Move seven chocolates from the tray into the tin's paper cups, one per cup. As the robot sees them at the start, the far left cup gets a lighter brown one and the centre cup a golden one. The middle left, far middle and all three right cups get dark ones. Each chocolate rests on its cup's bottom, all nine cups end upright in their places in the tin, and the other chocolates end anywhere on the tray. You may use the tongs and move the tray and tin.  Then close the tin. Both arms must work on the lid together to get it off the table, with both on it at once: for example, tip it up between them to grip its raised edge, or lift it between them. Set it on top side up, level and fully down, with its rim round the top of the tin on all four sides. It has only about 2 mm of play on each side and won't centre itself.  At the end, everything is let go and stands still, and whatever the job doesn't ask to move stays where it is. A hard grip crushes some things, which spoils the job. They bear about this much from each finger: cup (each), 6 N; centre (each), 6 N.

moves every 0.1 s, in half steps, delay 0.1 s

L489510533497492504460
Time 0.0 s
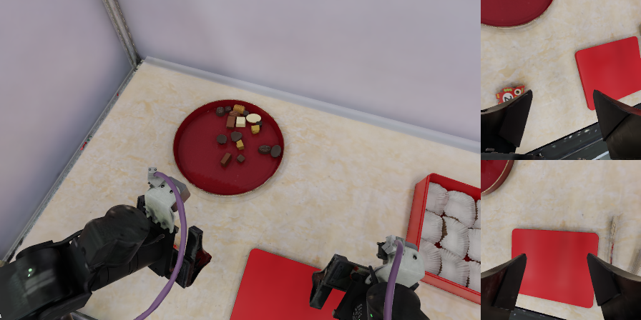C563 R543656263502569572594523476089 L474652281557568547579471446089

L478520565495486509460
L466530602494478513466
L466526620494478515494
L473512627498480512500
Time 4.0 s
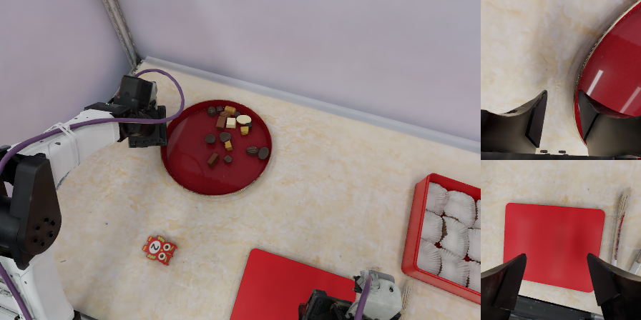C563 R536663248502572569597516481089 L433689357499588548600497506045

R502544419493520483500 L417498485499508504500
R504544420494522483500 L421496488501510504500
R508542420494522483500 L421494488501510504500
R518528446498522486500 L445494492501510504500
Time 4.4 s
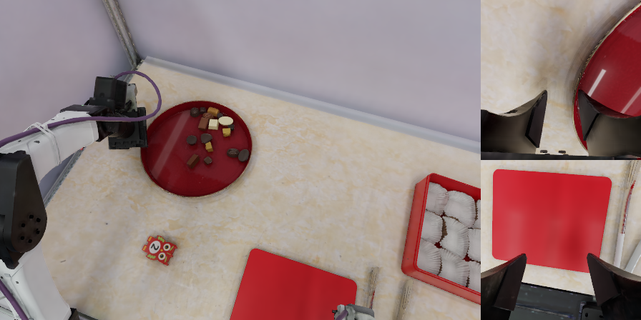C563 R531669234506575566598510480089 L421690356498588547600498507045

R521526453500522486500 L451494493502510502500
R520524459500522486500 L457494491502510502500
R517526456500518484500 L459494492502512502500
R517520468502516486500 L465494491504510503500
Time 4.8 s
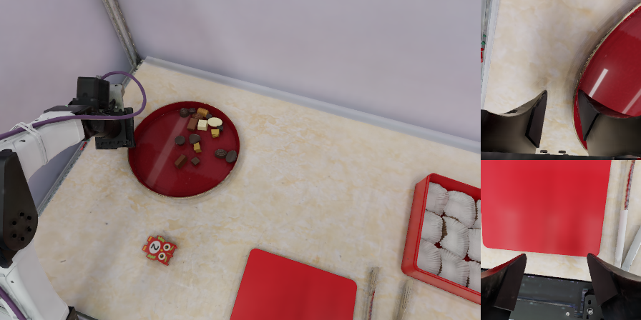C563 R529673226510577563597506477089 L414690356499589546600498506045

R522512477504516488500 L467492491504508503500
R521508483506514489500 L473492492504508503500
R519504483505512491500 L475492494504508503500
R519506485506510489500 L473492494504508503500
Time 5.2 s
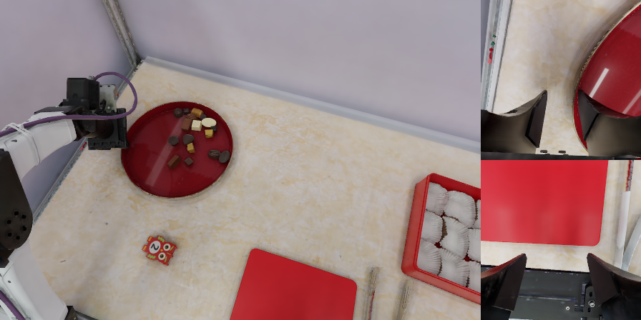C563 R528676222514578561596504474089 L411690356499589547600498505045

R518502489506510489500 L475492494504506503500
R518502491506508489500 L475492494504506503500
R518500491508508489500 L477492494503506505500
R515498492508506489500 L477492492503506505500
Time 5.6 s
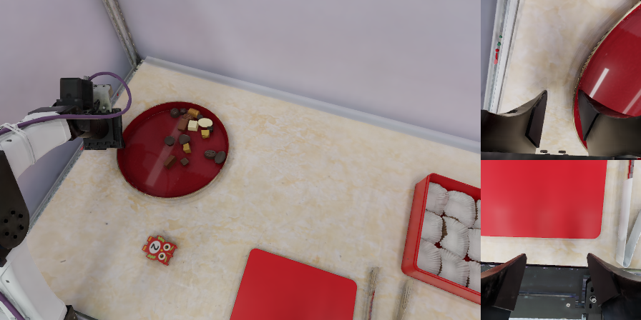C563 R528678219517578560596501472089 L408690356500588547600498505045

R517496496508506489500 L481492493503506505500
R517492505507506491500 L485492494503506505500
R519490509509506491500 L489492494503506505500
R517488509509504493500 L489492494503506505500
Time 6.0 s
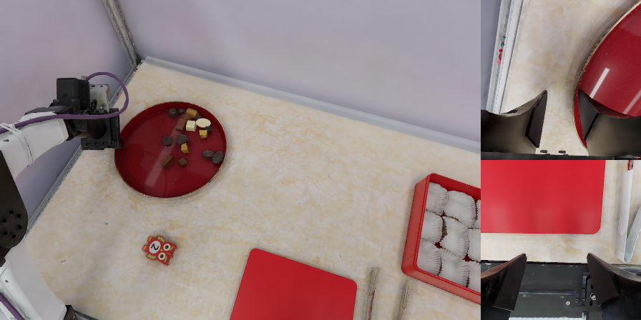C563 R528679217518578559596500471089 L407690355500588547600498505045

R517488509507504491500 L489492494504506503500
R517488509507502491500 L491492495
R515488508507502491500 L494494497
R507490507505500495500 L500494502
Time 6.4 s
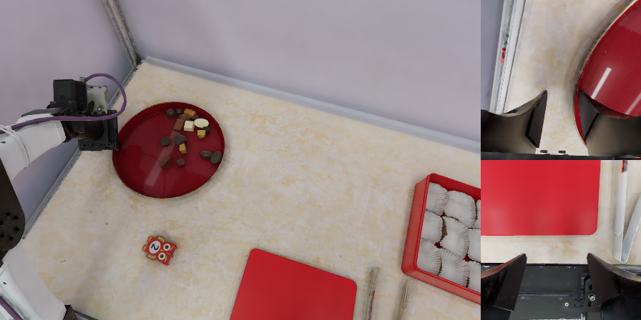C563 R530678218520577560595499469089 L405689354499588547600499503045

R501492506 L503494505
R495494503 L505496505
R493496503 L503496505
R494496501 L503496505
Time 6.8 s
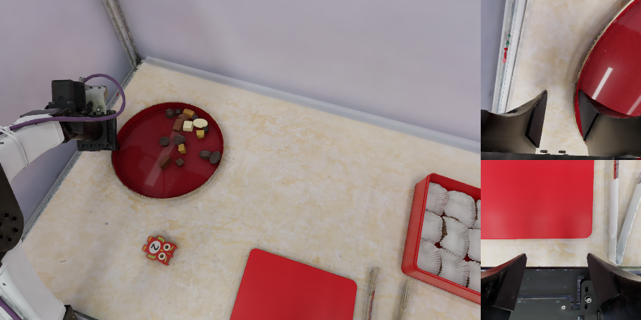C563 R531677219522575562595497469089 L405689354499588547600500502045

R496498499 L503496505
L503496505
L503496505
L503496505
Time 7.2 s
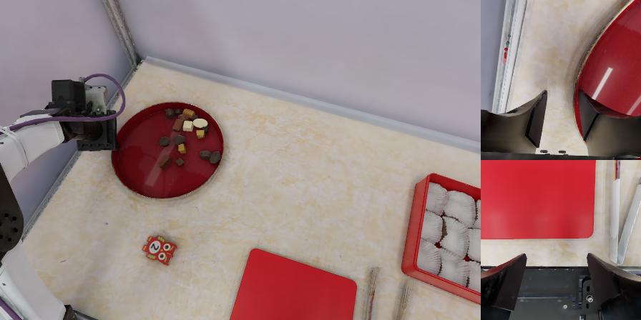C563 R530677219522575562595498469089 L405689354499588548600500502045

L504500501
L504502499
L504504499
L504502499
L502502498
L502502498
L502502498
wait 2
R500526500 L504478499
R502548498 L508452499
R504566501 L510424498
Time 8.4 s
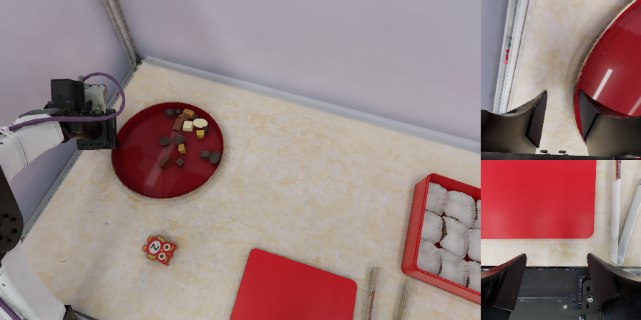C563 R529678219521575562595499470089 L405688354499588547600500502045

R510576501 L512396500
R508560511 L534402487508506499500
R505542521 L559420471512512498500
R505526519 L560456465509512497500
